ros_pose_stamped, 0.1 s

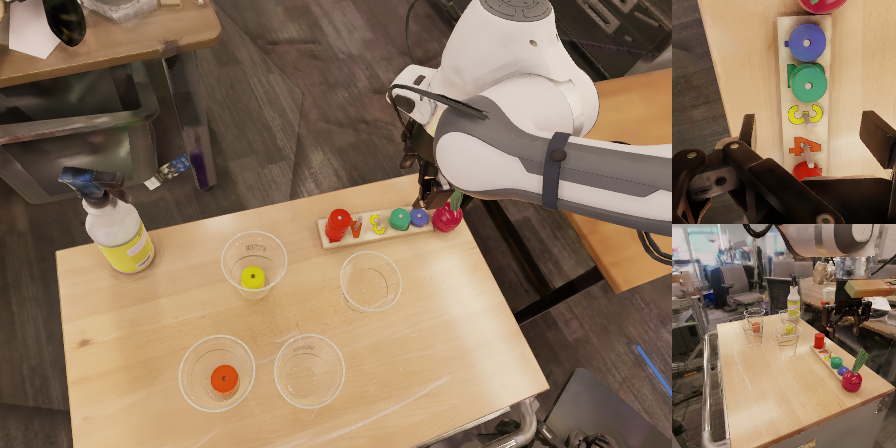R 655 -171 117, 0 -3 -100, -84 55 -1, 75. Camera 545 269 704, 21 -43 -87, -70 -69 17
pose: {position: {x: 0.6548, y: -0.1711, z: 0.1174}, orientation: {x: 0.476, y: -0.879, z: 0.013, w: 0.009}}
gripper: {position: 0.0749}

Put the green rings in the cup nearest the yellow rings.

pose: {position: {x: 0.6422, y: -0.1672, z: 0.0477}, orientation: {x: 0.484, y: -0.875, z: 0.003, w: 0.000}}
gripper: {position: 0.0740}
